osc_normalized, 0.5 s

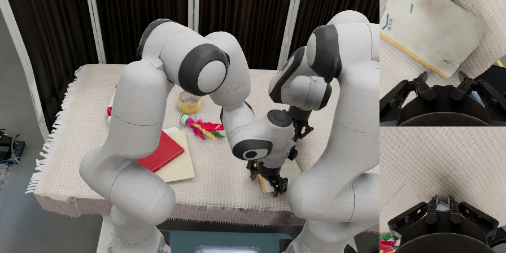R 463 -235 27, -11 9 -99, -69 -73 1, 30. L 248 -130 11, 1 -1 -100, -67 -74 0, 85. Camera -516 67 1098, 68 5 -73, 7 -100 0

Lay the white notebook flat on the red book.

[0.000, 0.001, -0.001, 0.000, 0.000, 0.000, 0.30, 0.002, 0.001, -0.001, 0.000, 0.000, 0.000, -1.00]
